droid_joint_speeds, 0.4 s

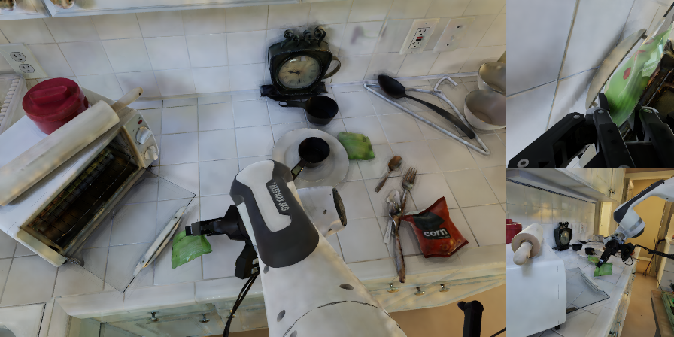R joints -1 -12 -9 -148 70 124 -63, 470 91 71, 30 76 -57, -23 64 73, 22. Camera 171 33 763, 52 -13 -84, -24 -97 0

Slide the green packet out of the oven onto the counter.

[-0.02, -0.02, -0.01, -0.03, -0.03, -0.01, 0.04, 1.00]
